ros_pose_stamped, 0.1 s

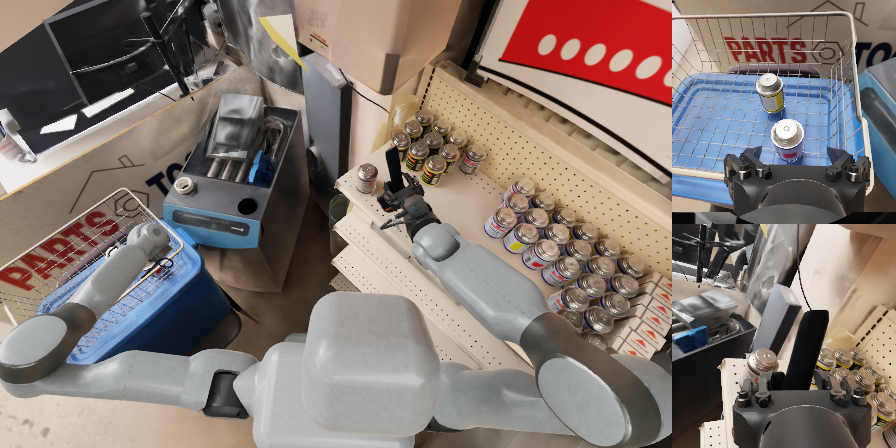R 541 -138 176, 87 21 -46, 40 -83 39, 53. L 390 652 -106, 19 51 -84, 84 -52 -13, 89. Camera -13 -2 945, 47 2 -89, 5 -100 0
right_pose: {position: {x: 0.5409, y: -0.1379, z: 0.1759}, orientation: {x: 0.803, y: 0.288, z: 0.518, w: 0.058}}
right_gripper: {position: 0.0534}
left_pose: {position: {x: 0.3900, y: 0.6517, z: -0.1062}, orientation: {x: -0.846, y: -0.450, z: -0.214, w: 0.189}}
left_gripper: {position: 0.0886}

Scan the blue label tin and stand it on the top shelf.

right_pose: {position: {x: 0.5409, y: -0.1379, z: 0.1761}, orientation: {x: 0.804, y: 0.288, z: 0.518, w: 0.057}}
right_gripper: {position: 0.0126}
left_pose: {position: {x: 0.3869, y: 0.6580, z: -0.1107}, orientation: {x: -0.842, y: -0.457, z: -0.213, w: 0.194}}
left_gripper: {position: 0.0891}
